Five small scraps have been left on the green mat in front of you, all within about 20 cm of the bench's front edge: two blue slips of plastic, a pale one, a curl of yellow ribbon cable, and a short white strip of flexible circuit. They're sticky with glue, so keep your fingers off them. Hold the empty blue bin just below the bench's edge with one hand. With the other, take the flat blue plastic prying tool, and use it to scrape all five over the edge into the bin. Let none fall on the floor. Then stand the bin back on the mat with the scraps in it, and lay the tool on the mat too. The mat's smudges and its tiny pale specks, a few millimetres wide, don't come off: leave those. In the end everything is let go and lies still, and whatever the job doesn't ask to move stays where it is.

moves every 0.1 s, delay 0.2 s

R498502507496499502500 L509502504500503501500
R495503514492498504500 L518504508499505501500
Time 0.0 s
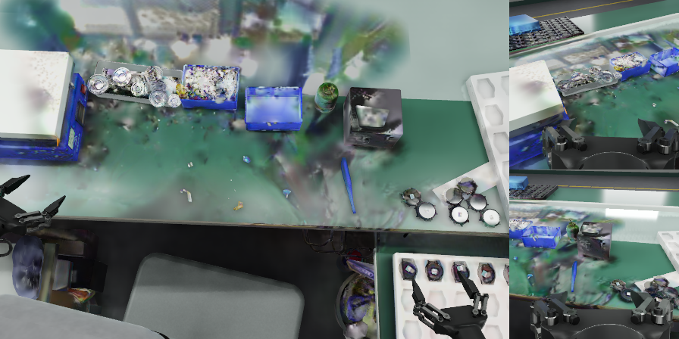C573 R584742271489557582599501513090e521725159 L394741316537560571588500453090e358700177

R490504528486495505490e582437467 L533507516499510502492
R486507537481493507490e636361457 L544510522499513503492e457508555
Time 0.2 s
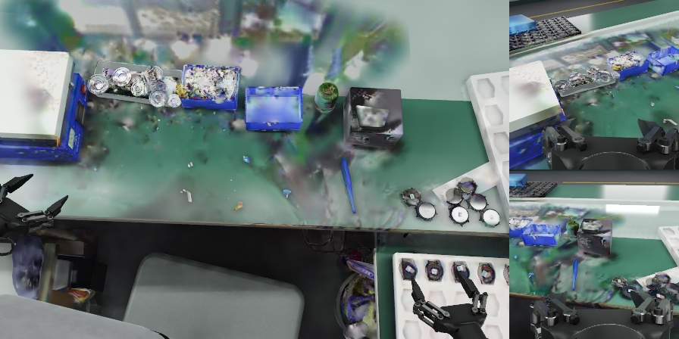C573 R584743272487560579599505512090e525723158 L396741317539560570587501451090e356701179

R482521526477491505489e632353482 L552512526498515502488e453507571
R481528521477492505494e609376517 L555514525497517503493
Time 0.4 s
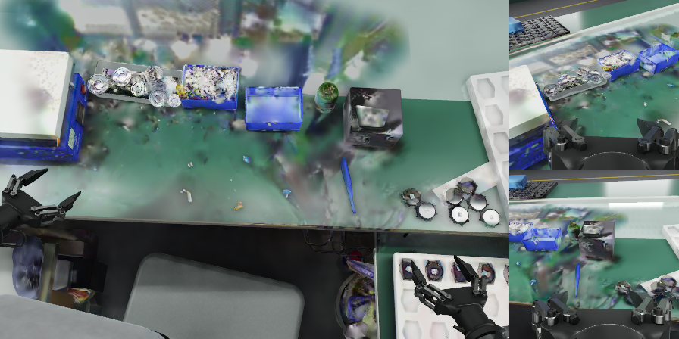C573 R584740280484562577599510513085e539713154 L404743321543562566583502444085e350703187

R478531522479492504492e587405543 L555513527498517503490
R481527521483492502494 L555513527499516503493
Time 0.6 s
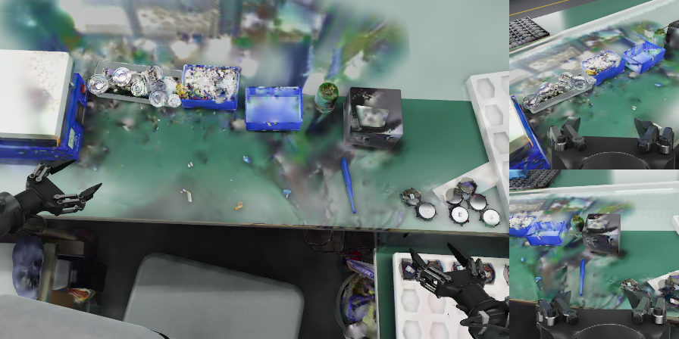C573 R582741285479569569598516514079e560690150 L415746326549564559576502435078e341704203

R486520520488495500492 L553515526498516504489e479484600
R489517519491496499494e531470545 L553515526498517504493e493484599
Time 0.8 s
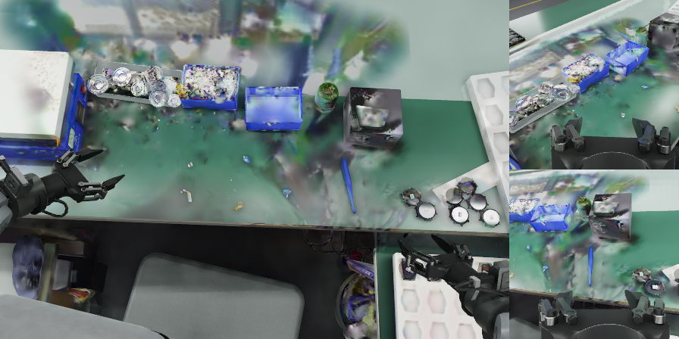C573 R578747290474577558596521516075e576672158 L427748332555565552567503426073e335706221

R486521519491496499491e526476547 L551514529499516505490
R485526522492497499493 L552514528498516504493
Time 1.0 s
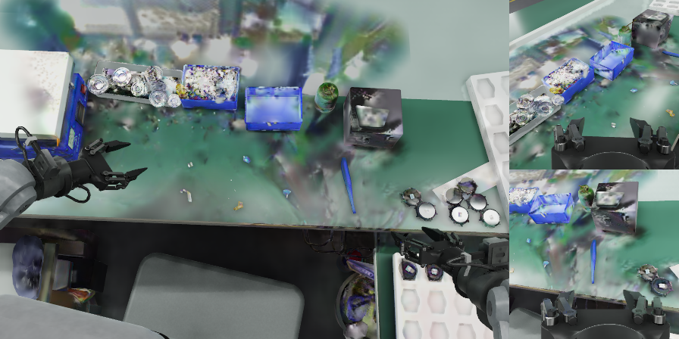C573 R575750294472581552596523517071e583666168 L439751336559567544558503418067e332703241

R484525518494497498492 L553513528498516504489
R487522513496498497495 L552514530498515504493e542504568
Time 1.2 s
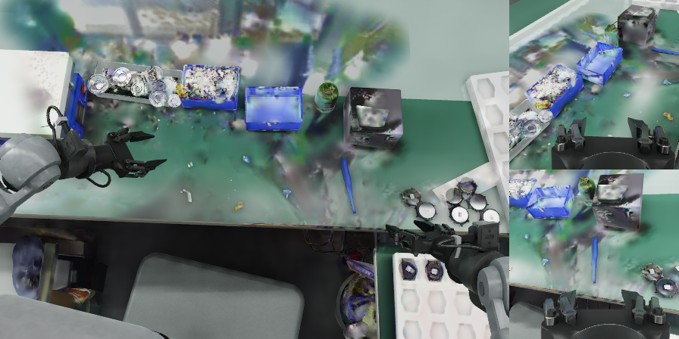C573 R573754299472584547596523517066e588661176 L450754341562570536547503412061e335702259

R486526514497499497491 L553514530498516504490
R484533515497500495493 L552514531498516504493
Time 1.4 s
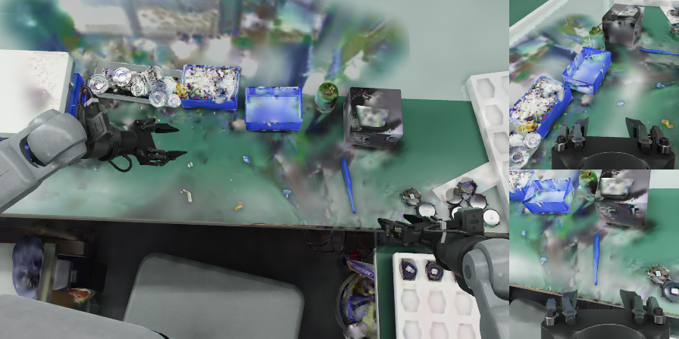C573 R571759303473586544596522517061e591659185 L462756346564572527536503407055e343704274

R483533511498499494492 L550516532498514504490
R483529507499499495495 L549519531499513504494
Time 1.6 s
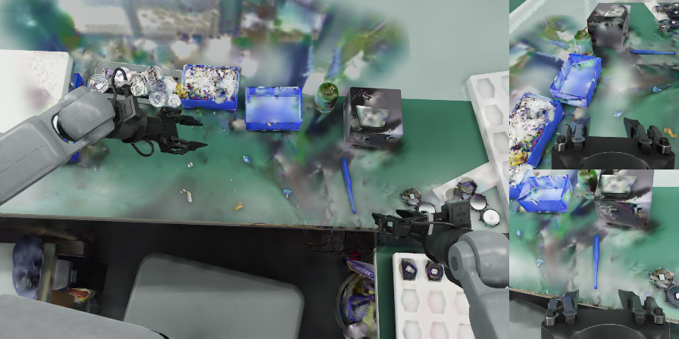C573 R569764306476587544597519516057e593658191 L473759351565574518524502403049e354705286

R481538507502501493490 L542526527499511503495
R477549509504502490491 L534531524498509503500
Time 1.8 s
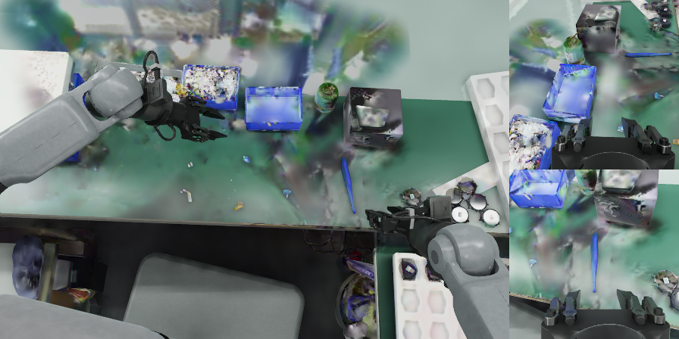C573 R566770309480588544598515515053e595657199 L485762357565575509513501401043e366704296

R474546500502501492491 L520529518498505503500
R478535497501500494495 L513520514499502502500
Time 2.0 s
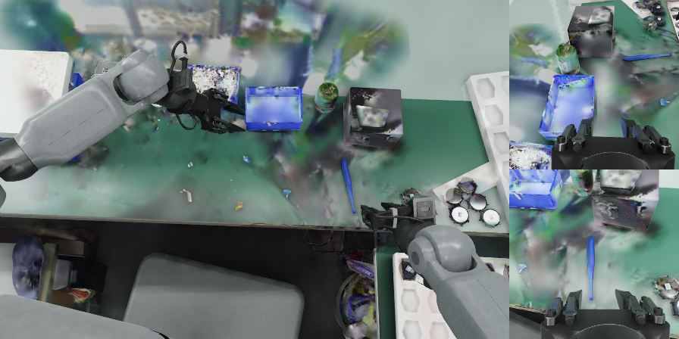C573 R564777313487587548599508513047e595657207 L494767361565576503504501400041e379704303

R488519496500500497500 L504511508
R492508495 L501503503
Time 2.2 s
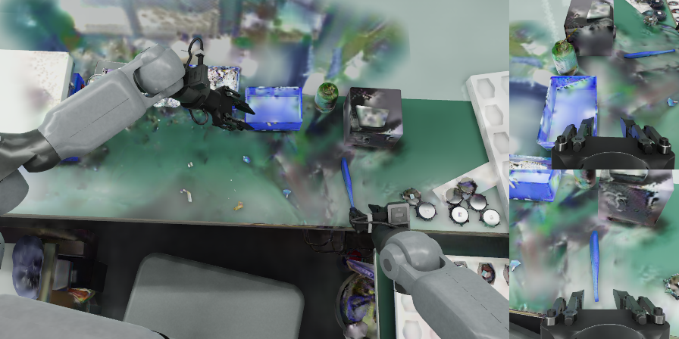C573 R560785314493586550599502511042e595658215 L499772364564577500500500400040e387703306

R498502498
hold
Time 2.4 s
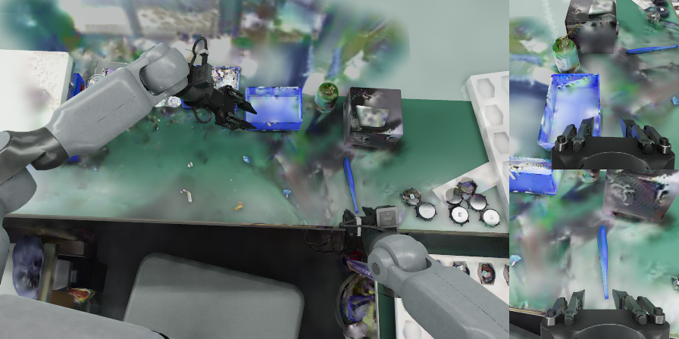C573 R558788313494586550599500512041e595659219 L500774365564577500500499400040e389703307

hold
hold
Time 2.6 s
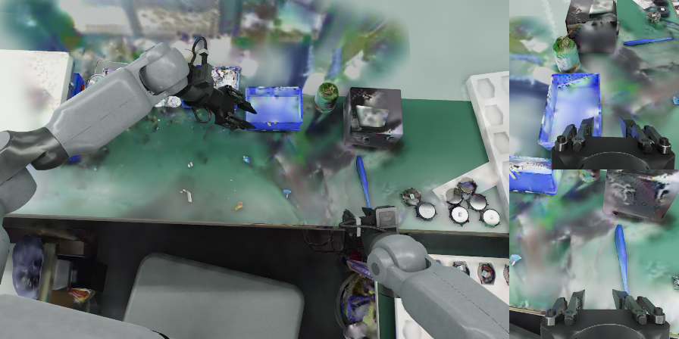C573 R558788313494586550599500512041e595659219 L500774365563577500500499400040e389703307

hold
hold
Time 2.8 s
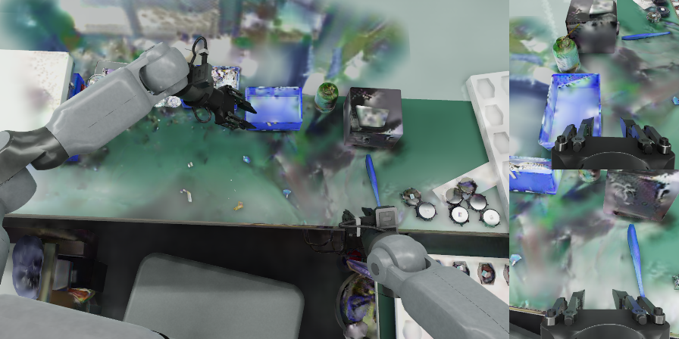C573 R558788313494586550599500512041e595659219 L500774365563577500500499400040e389703307

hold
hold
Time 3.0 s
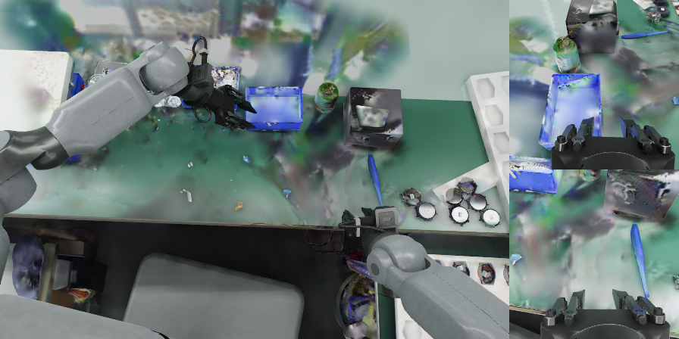C573 R558788313494586550599500512041e595659219 L500774365563577500500500400040e389703307

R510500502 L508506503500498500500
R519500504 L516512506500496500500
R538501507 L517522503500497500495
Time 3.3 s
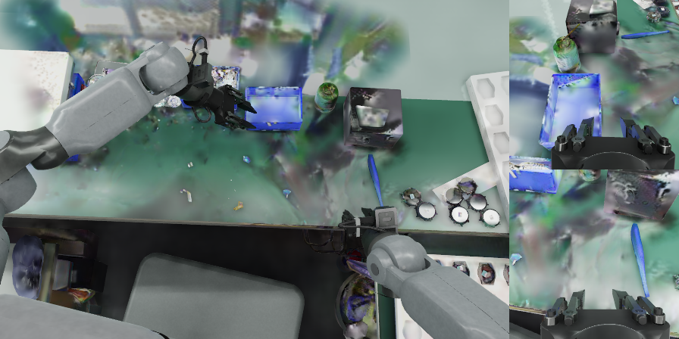C573 R557788313493586550599501512041e595659219 L500775366563577500501500400040e390703307

R550501509 L511531502500498501495
R547502508 L504533501
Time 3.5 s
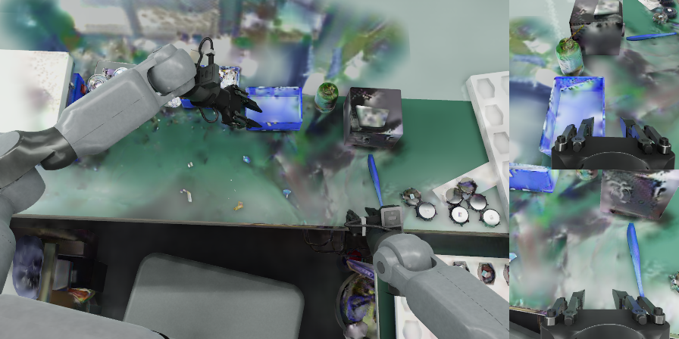C573 R561789314493587550599501513041e595659218 L504777367564577502503500400039e394704307

R535502506 L503528500
R517501503 L500517500499499500464
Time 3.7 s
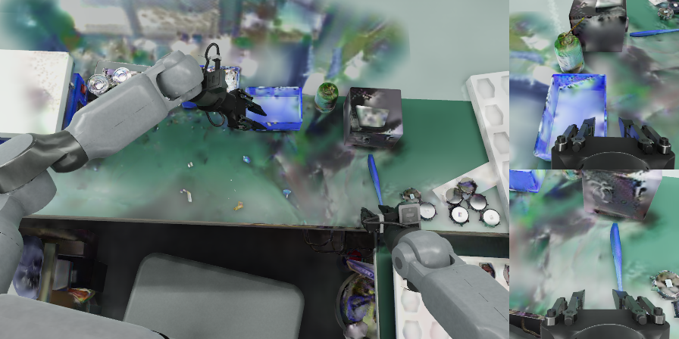C573 R570789315493587550599501513041e595658217 L506783367563577503503500400036e398706307

R508499502 L499507500499499500464
R501499501 L499502500500499500477
